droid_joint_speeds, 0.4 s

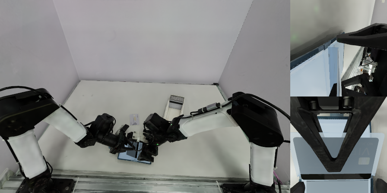R joints 64 114 65 -8 -12 -18, 171 35 32, 5 57 -82, 100 -7 1, 93. L joints -45 101 27 34 41 -62, 169 76 42, -6 -86 -50, -2 -50 87, 3. Camera -183 19 664, 76 0 -65, 2 -100 2

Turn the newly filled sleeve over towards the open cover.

[-0.02, -0.14, -0.05, -0.10, -0.01, -0.02, 0.00, 0.00, 0.00, 0.00, 0.00, 0.00, 0.00, 1.00]
